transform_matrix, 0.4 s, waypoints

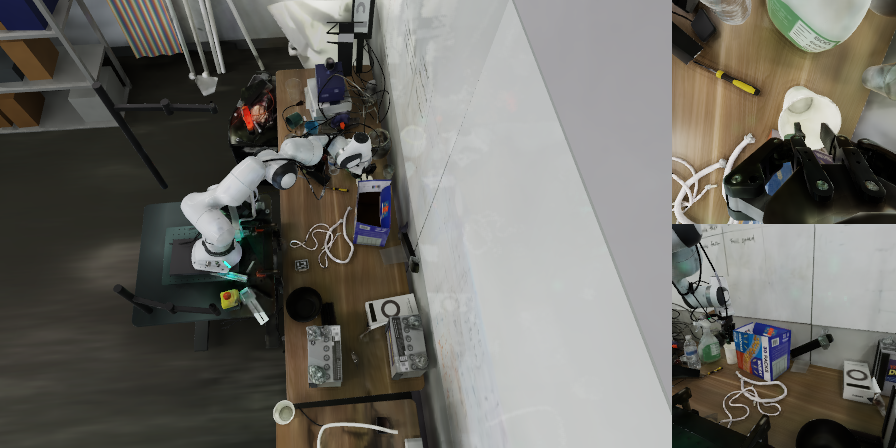R 658 415 141, 8 2 -100, 97 23 9, 29. Camera 450 -806 2053, 2 45 -89, 100 -7 -1
matrix: -0.230 0.970 0.083 0.658 0.973 0.229 0.023 0.415 0.003 0.086 -0.996 0.141; gripper: 0.029

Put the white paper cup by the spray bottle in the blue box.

matrix: -0.350 0.934 0.079 0.665 0.937 0.346 0.052 0.415 0.021 0.092 -0.996 0.113
